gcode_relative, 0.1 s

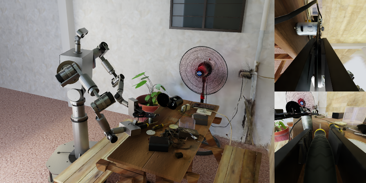R 486 -257 37, 72 68 -13, 68 -73 0, 30. L 464 -104 65, 67 -74 1, -1 0 100, 6. Camera 617 -1835 875, -10 93 -34, 99 11 0

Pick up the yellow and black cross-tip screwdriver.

T1 G91 G1 X-2.7 Y-5.8 Z7.0 A0.0 B0.0 C0.0 S0.0
T2 G91 G1 X0.0 Y0.0 Z0.0 A0.0 B0.0 C0.0 S0.4
